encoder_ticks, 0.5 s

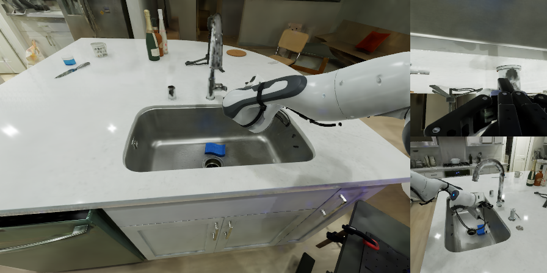R joints -1 53 -5 -80 55 196 -42, 864 -195 51, 80 -31 -52, 37 93 1, 0. Camera 452 422 474, 48 -55 -68, -72 -69 4
2038,2650,1994,1143,2672,4281,1568,0

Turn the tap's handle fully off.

2090,2729,1859,1256,2684,4190,1633,0
